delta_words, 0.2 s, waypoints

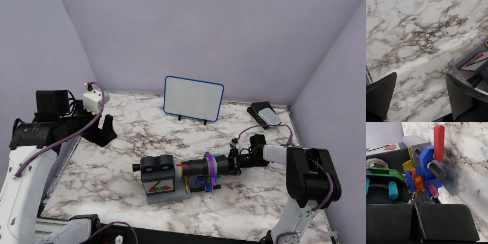R 173 736 343, -93 35 9, 35 93 -2, 0. L -250 524 390, 40 60 70, 87 1 -50, 81. Camera 810, 2 78 63, 100 -3 0

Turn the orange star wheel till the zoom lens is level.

R left 5 up 2 away 19 tipnear 1 cw 1 tipleft 1 L tipaway 0 close 1
